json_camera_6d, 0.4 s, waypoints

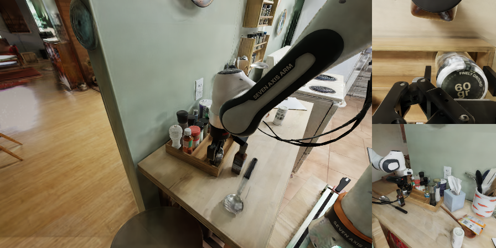R 123 131 642, 0 82 57, -55 47 -69, 70. Camera 533, 0 -82 -57
{"arm": {"position": [0.123, 0.131, 0.642], "rotation": [0.838, 0.311, -0.448, -0.546, 0.474, -0.691], "gripper": 0.070}}

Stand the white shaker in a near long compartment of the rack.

{"arm": {"position": [0.123, 0.106, 0.625], "rotation": [0.839, 0.312, -0.447, -0.545, 0.476, -0.691], "gripper": 0.077}}
